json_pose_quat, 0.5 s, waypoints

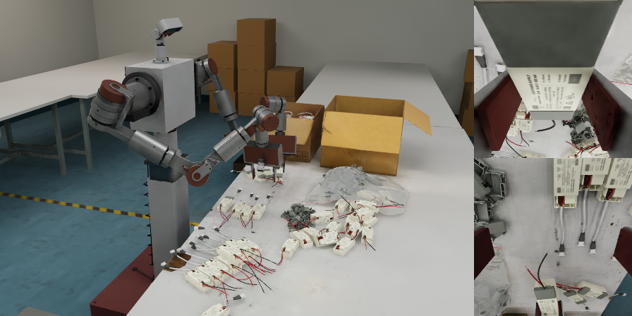R 458 -8 168, 0 24 -97, -100 0 0, 84. L 463 208 123, 6 -25 -97, 98 21 0, 39. Camera 944 -1676 885, -32 88 -34, 94 34 0
{"right": {"position": [0.458, -0.008, 0.168], "rotation": [0.087, -0.703, 0.701, 0.085], "gripper": 0.084}, "left": {"position": [0.463, 0.208, 0.123], "rotation": [0.102, 0.623, 0.772, -0.081], "gripper": 0.039}}

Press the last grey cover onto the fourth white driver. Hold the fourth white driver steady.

{"right": {"position": [0.458, -0.011, 0.168]}, "left": {"position": [0.459, 0.337, 0.079], "rotation": [0.214, 0.473, 0.846, -0.121], "gripper": 0.000}}
